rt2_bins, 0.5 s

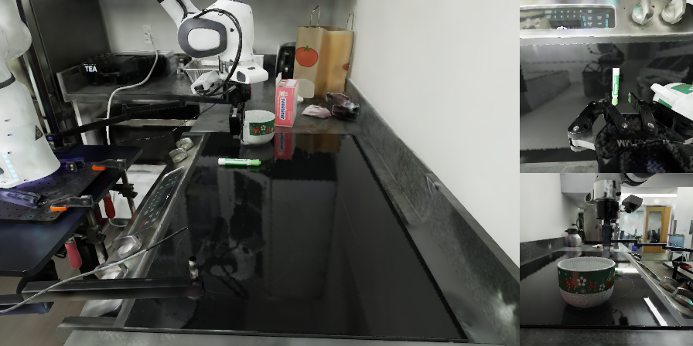R 559 90 81, -1 0 -100, 2 100 0, 46. Camera 661 -770 445, -4 88 -48, 100 5 0

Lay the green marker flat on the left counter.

0 128 128 95 128 128 128 117
